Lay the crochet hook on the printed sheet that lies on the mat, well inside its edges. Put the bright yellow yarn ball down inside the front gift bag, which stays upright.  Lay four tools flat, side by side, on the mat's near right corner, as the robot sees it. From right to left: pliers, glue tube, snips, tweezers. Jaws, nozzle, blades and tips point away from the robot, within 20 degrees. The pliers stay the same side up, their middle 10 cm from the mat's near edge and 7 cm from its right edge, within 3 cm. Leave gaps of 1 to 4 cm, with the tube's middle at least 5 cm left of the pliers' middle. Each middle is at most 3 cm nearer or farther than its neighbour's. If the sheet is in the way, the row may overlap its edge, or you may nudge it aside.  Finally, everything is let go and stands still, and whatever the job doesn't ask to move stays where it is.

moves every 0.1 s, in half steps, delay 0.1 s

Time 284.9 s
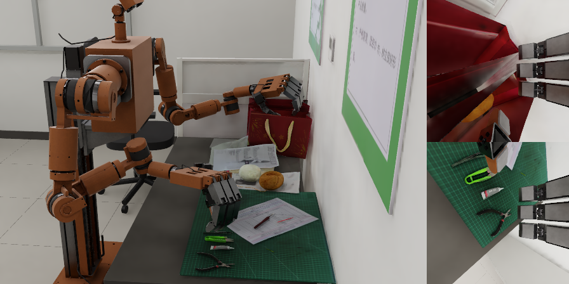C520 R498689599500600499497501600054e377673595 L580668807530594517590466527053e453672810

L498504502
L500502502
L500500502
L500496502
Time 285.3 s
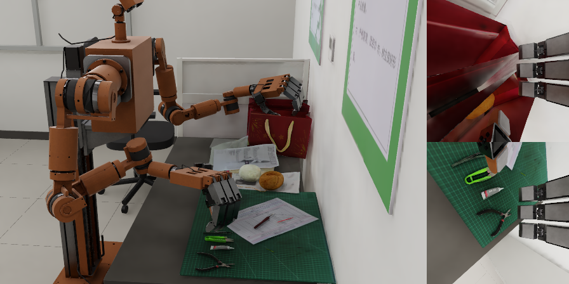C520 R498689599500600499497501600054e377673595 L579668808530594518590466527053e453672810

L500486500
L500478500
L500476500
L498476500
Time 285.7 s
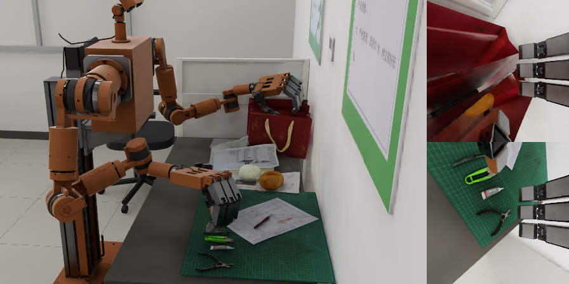C520 R498689599500600499497501600054e377673595 L579666808529594519590467527053e453672811

L496474498
L494472499
L494472499
L496472498e508498495
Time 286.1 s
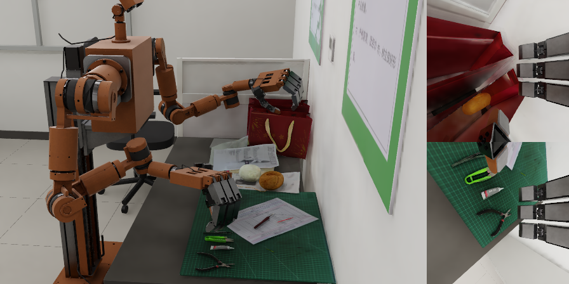C520 R498689599500600499497501600054e377673595 L578660807529594519591467526053e453672813

L496472500e509498495
L496472500
L496482498
L494484497
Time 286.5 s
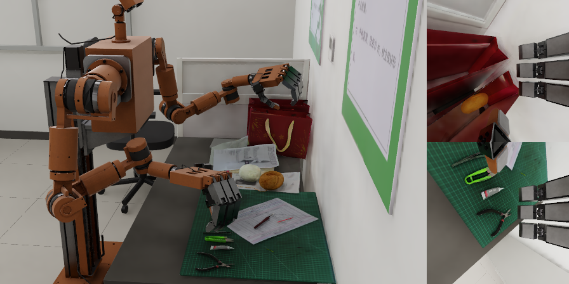C520 R498689599500600499497501600054e377673595 L577655806529594519591467526053e455671813

L491478495
L491474495
L491476495
L489476495
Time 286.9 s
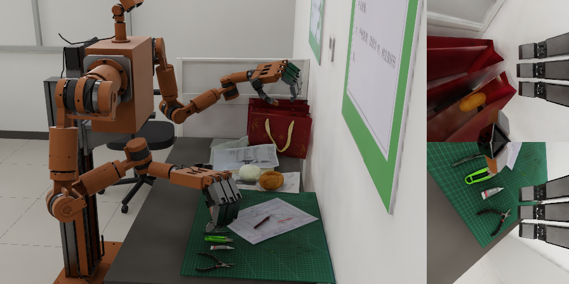C520 R498689599500600499497501600054e377673595 L575650805529594519591467526053e455671814

L489474493
L489474493
L489476495
L496486498
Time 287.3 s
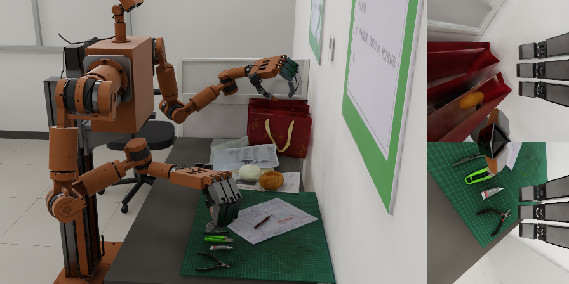C520 R498689599500600499497501600054e377673595 L573644804529594519591467526053e455671815

Le505500491
Le505500489
hold
hold
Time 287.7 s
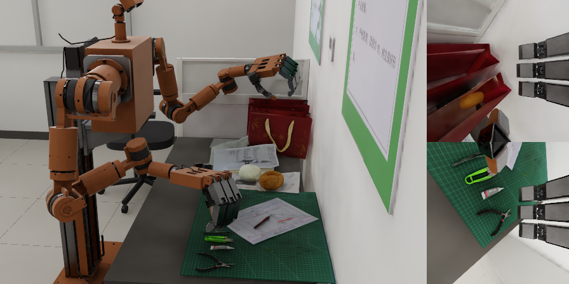C520 R498689599500600499497501600054e377673595 L572644804529594519591467526053e455671814

hold
hold
hold
hold
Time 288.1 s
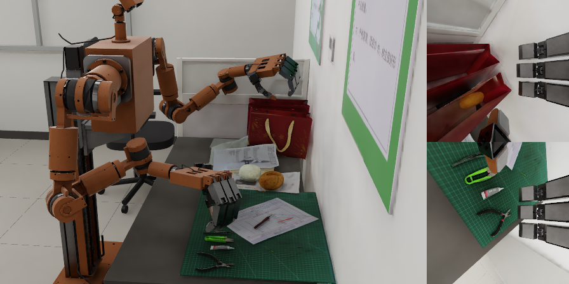C520 R498689599500600499497501600054e377673595 L572644804529594519591467526053e455671814

hold
hold
hold
hold
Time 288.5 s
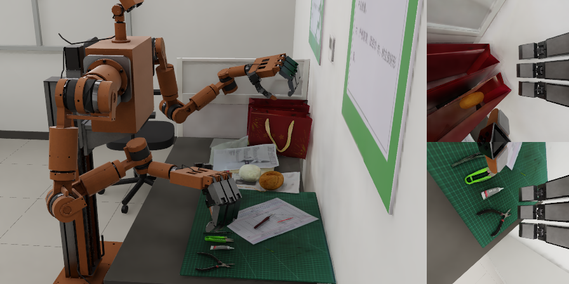C520 R498689599500600499497501600054e377673595 L572644804529594519591467526053e455671814

hold
hold
hold
hold
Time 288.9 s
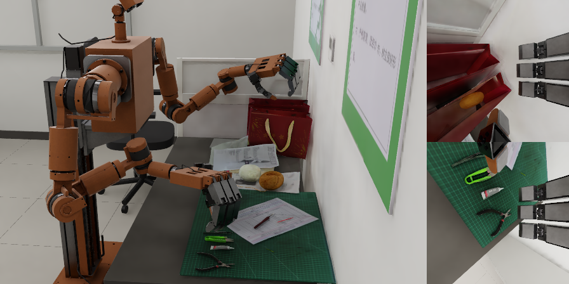C520 R498689599500600499497501600054e377673595 L572644804529594519591467526053e455671814

done
